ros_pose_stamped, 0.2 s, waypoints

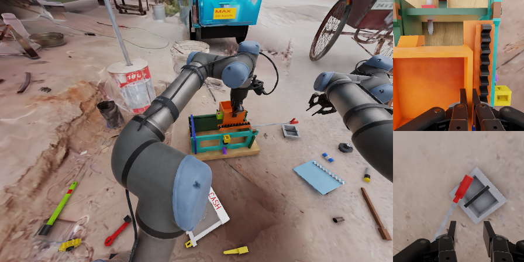R 737 -605 219, 22 16 -96, -75 -61 -27, 34. L 637 -147 271, -1 -2 -100, -98 -18 1, 7. Camera 94 4 750, 66 6 -75, 6 -100 -3
right_pose: {position: {x: 0.7366, y: -0.6049, z: 0.2186}, orientation: {x: -0.894, y: 0.427, z: -0.064, w: 0.120}}
right_gripper: {position: 0.0337}
left_pose: {position: {x: 0.6374, y: -0.1468, z: 0.2713}, orientation: {x: 0.767, y: -0.642, z: 0.000, w: 0.010}}
left_gripper: {position: 0.0066}

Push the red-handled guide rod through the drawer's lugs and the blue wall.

right_pose: {position: {x: 0.7730, y: -0.6195, z: 0.1605}, orientation: {x: -0.812, y: 0.568, z: -0.010, w: 0.130}}
right_gripper: {position: 0.0345}
left_pose: {position: {x: 0.6374, y: -0.1468, z: 0.2715}, orientation: {x: 0.767, y: -0.642, z: 0.000, w: 0.010}}
left_gripper: {position: 0.0000}
